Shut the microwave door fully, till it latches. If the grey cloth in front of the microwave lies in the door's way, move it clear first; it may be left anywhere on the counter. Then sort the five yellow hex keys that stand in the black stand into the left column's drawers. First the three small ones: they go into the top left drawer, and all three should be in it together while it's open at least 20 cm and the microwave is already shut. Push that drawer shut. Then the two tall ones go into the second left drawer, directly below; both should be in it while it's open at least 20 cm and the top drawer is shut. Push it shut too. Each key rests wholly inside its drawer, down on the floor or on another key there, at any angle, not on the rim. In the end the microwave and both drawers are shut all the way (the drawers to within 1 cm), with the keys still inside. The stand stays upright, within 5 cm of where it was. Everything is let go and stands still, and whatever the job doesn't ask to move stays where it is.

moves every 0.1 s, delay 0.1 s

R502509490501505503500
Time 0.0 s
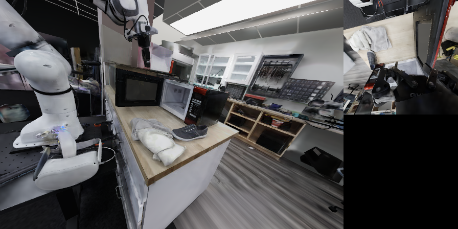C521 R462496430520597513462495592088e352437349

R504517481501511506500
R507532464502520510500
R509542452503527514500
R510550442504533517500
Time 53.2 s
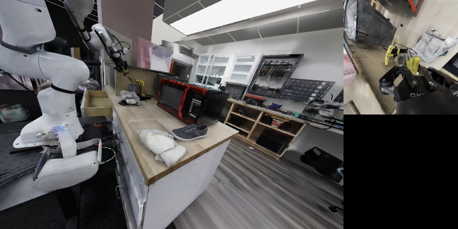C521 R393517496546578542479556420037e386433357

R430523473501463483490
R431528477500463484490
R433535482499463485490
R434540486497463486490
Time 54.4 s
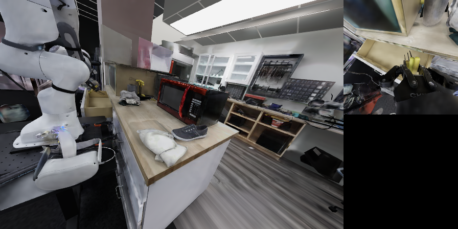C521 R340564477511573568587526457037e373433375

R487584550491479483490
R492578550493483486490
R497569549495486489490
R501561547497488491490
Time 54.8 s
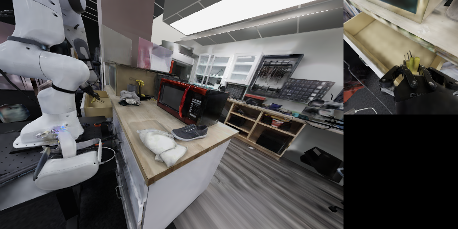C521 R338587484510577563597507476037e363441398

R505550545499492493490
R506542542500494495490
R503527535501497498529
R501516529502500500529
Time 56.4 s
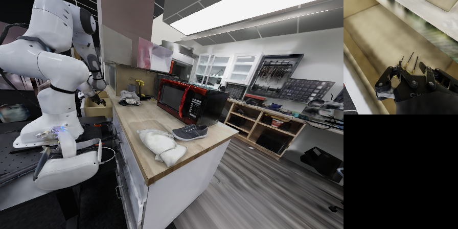C521 R339602497510577563599500485065e359453416

R501497499
R501497499
R501497499
R501497499
R501497499
R501497499
R501497499
R501498499
R501498498
R501499498
R501500497
R501500498
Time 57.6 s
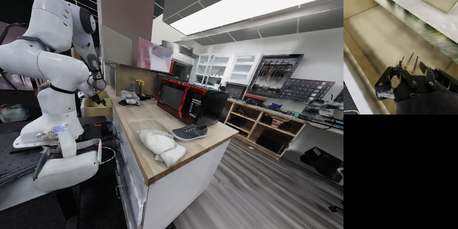C521 R340601497510577563599500485065e359452416

hold
hold
R498489493
R497478487
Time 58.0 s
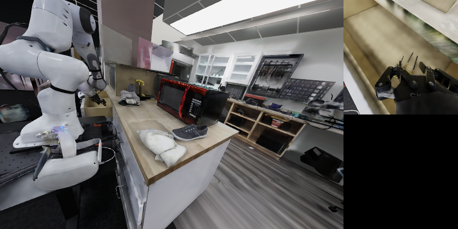C521 R340601496510577563599500485065e360451414

R496462478
R495448472
R495441468
R496438466
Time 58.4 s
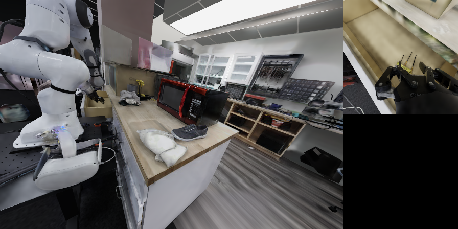C521 R338591491509577563599501484065e362445406

R498446469
R500456474
R502472482
R503486489
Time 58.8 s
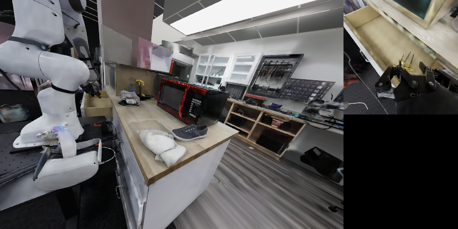C521 R337577483509577564599501485065e366437392

R503495495
R502500498
hold
hold
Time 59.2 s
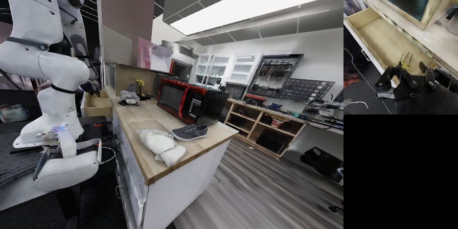C521 R337575482509577564599501485065e367436388

hold
hold
hold
hold
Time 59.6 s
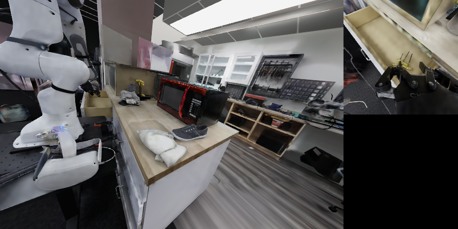C521 R337575482510577563599500485065e367436388

hold
hold
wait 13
R488501493502503500460
R477501486503505501460
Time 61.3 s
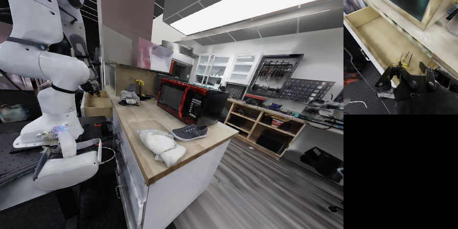C521 R337575482510577563599500485062e366436388

R458502475506509501460
R444504464509513501460
R435512456511517501460
R432518453513520501465
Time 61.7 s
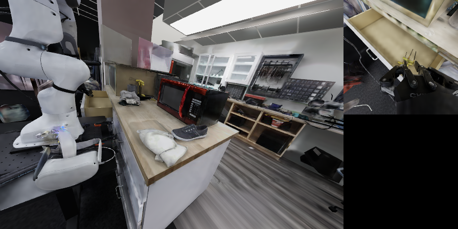C521 R322576474515574566597503475025e360437388

R445532461513521501474
R455543473513522501484
R474560490512522501493
R488572502511522501500
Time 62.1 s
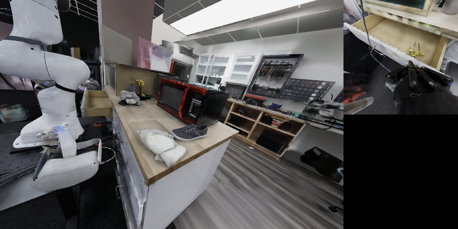C521 R306585462528566570590508457000e346443392

R501570512511520501500
R508563516512518501500
R512543520513514502500e470545535
R514525522514511503500e482532524
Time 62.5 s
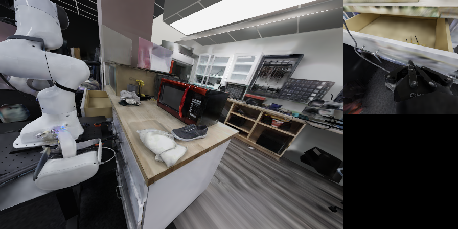C521 R308605464541560569581511442000e333456403

R515509523514508503500
R518499524514506504500
R520494525514505504500
R524493525515505504500
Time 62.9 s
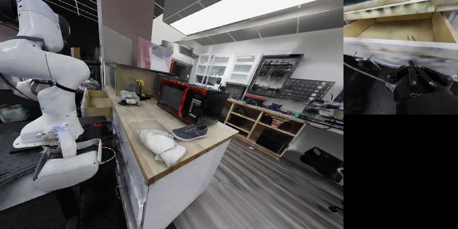C521 R312609468544554571576520438000e329463408

R537492534519507504500
R548492541523509504500
R559491548528511504500
R567491553530513504500
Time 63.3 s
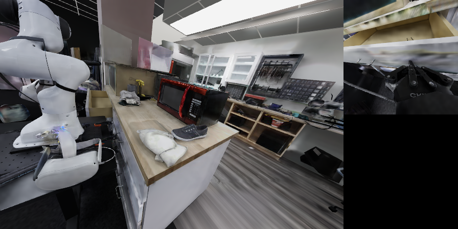C521 R320608475547545576570533437000e328467411

R570491555532514504500
R570490554532514505500
R566491551531514505500
R561492547530513505500
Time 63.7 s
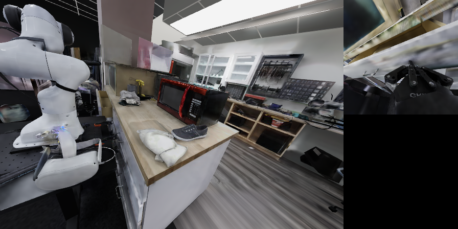C521 R339607489557526578559554439000e326474416

R549494539525510505500
R538495532521507504500
R529496526517505504500
R523497522515504504500e510517517
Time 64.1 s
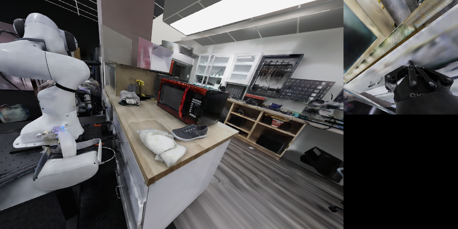C521 R353606498565512575551567446000e326482421

R520497520513503503500e510515516
R520497519512503503500
R515497516509502503500
R510497513507501502500
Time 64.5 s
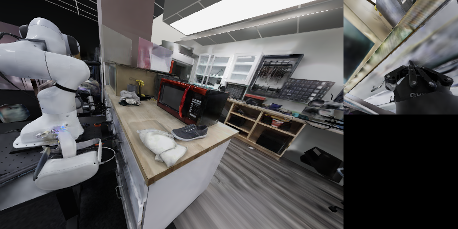C521 R358606501567506574548572450000e326485423

R507497510505500502500
R508497510505500501500
R508496509504500501500
R508496509504500501500
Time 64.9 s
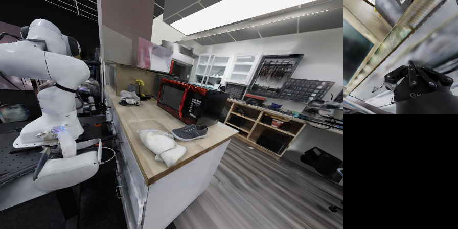C521 R357606502567506574547573451000e326486423

R508496509504500501500
R508496509504500501500
R491503503504499502534
R473509498505499504534
R453522503507494512531
R438531508510489521522
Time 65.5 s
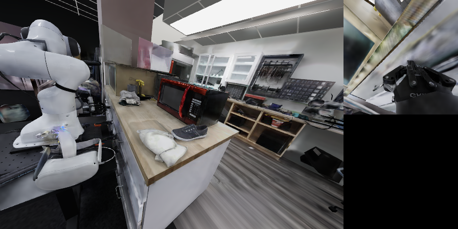C521 R352609502566507575545576453020e325488423

R428540516513484529513
R424546523514481534505
R430549528513478536500
R436551531513477537500
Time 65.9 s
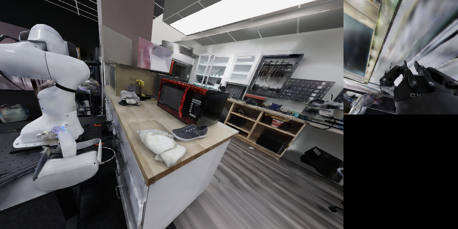C521 R331620507548515586528591469033e323496424

R451549533512475535522
R464547534511474534522
R481543534510474530519
R492540534509474527510
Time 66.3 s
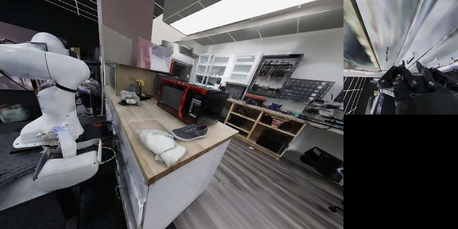C521 R319633516519515597504599484054e322507425

R500533529506478521500
R504525524505481517500
R501515516504488512500
R496507509503493509500
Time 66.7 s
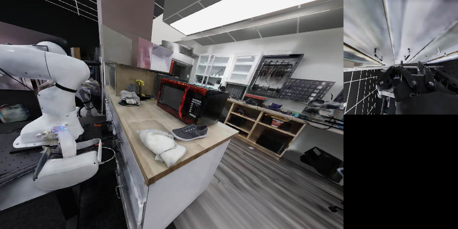C521 R322642523497511599492599489056e324517428

R492502504502497506500
R490499502501498505500
R492498501501498505500
R493498500501498505500
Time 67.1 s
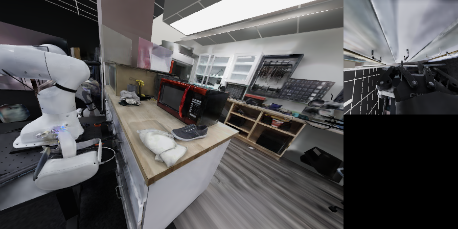C521 R321642524495510599490599489056e325519428

R495499499501499504500
R498500499
hold
R503500500
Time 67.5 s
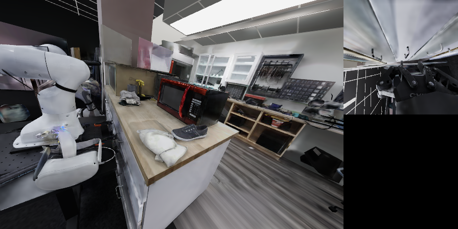C521 R319642523493509599486599490056e325520428

R503500501
R502500501
hold
hold
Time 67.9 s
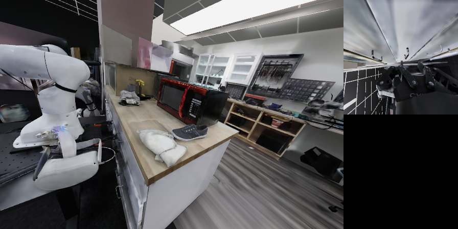C521 R320642524494509599486599490056e326520429

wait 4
R502500512
R504501525
R506502535
R507505542
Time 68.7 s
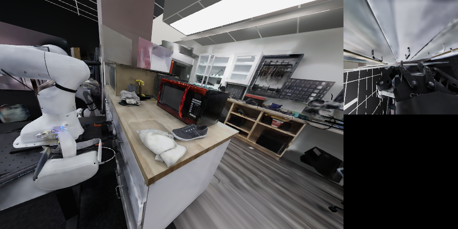C521 R320641528494508600485598492056e327521430

R506508541
R503510538498499498500e507520502
R501510525498499497500e502517499
R498510514498499497500
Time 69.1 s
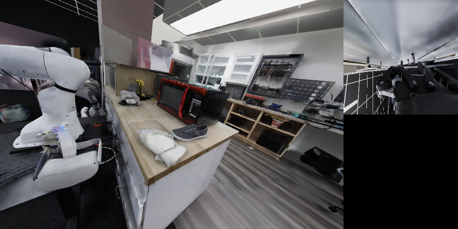C521 R322641539494508600485598492056e331523432

R496509505498499498460
R495508502498499498460
R496506501498499498460
R497505501498499498460
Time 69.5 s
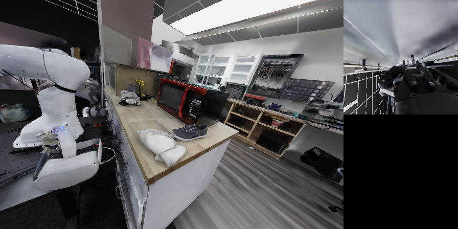C521 R322642540494508599485598491034e331525432

R497503501499499498465
R498502501499500498475
R499501500500500499484
R500499500500501500490
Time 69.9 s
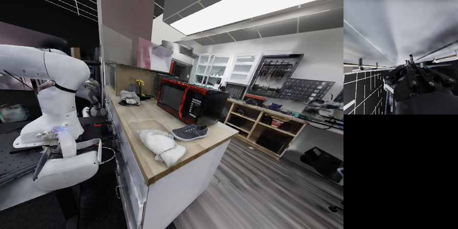C521 R321643540493510599486598489010e331526431

R500499500500501500490
R500499500500501500490
hold
hold
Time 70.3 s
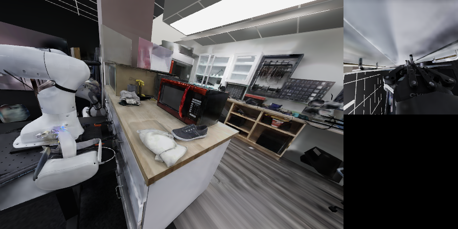C521 R321643540493510599486599489010e330526431

hold
hold
R488500491
R477500483
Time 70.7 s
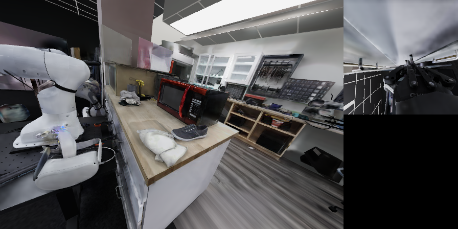C521 R321643540494510599486599489010e330526431

R459500470
R443500458
R430500449
R421500442500496500490
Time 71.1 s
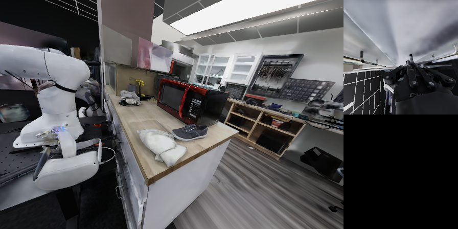C521 R314643535498508600486599492010e326526428

R417500439499495500490
R417500440498495500490
R422500442498495500490
R427500446498495500490
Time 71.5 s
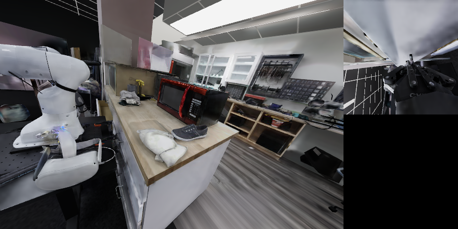C521 R293643520497508600487599492010e319525421

R441500456498496500490
R454500465499497501490
R473500479
R488499490
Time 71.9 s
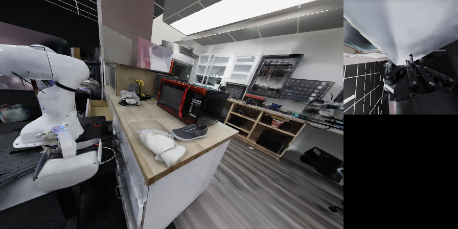C521 R276644508493509599487599490010e314525416

R500499498
R505499502
R506499503
R506499503
R506499503
R506499503
R506499503
R506499503500501500524
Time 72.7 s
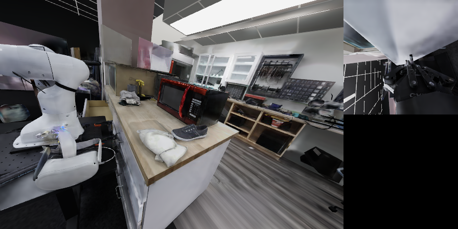C521 R275644507493509599486599490010e313525415

R506499503500501500524
R506499503500501500523
R502499500500500500515
R498498497500499500506
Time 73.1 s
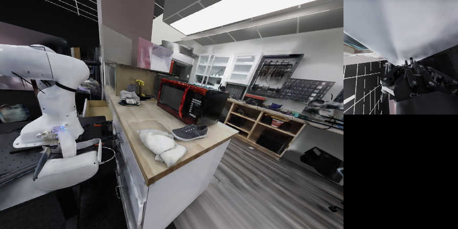C521 R277644508494510599486598489034e314525416

R498498498
R498498498
R498498498
R498498497
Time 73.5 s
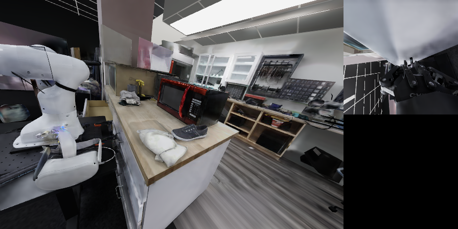C521 R277644508494509599486599490034e314525417

R498499498
R498499498
R498498499
R491498490500496500500
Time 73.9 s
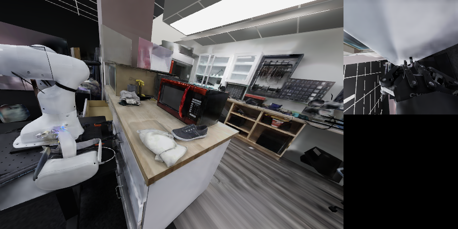C521 R276644507493509599486599490034e314524416

R484497481501492501500
R487489474496490504500
R492480471491490507500
R505465470483493510500
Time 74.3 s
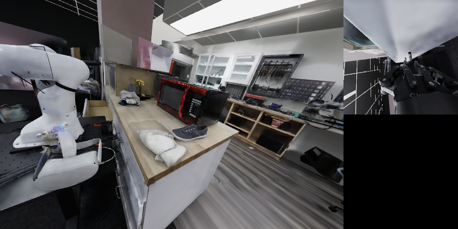C521 R273643502485511598486598487034e313519416

R516454471477495511500
R535443470471501510528
R552436470467507508528
R567433468466514505525
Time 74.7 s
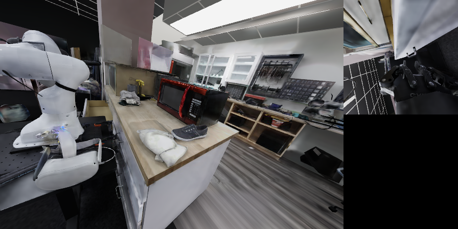C521 R277632495481531593478591466045e317497417

R573431466466517504516
R577431466468520502507
R577433466469522501500
R576433472472521500500e569419471
